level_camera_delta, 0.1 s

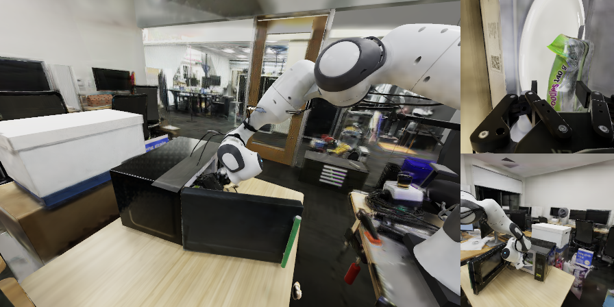R -129 475 624, -77 61 19, -59 -79 15, 59. Camera 561, 3 40 92, 100 -8 0

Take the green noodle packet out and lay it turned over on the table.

R493501501500500500499
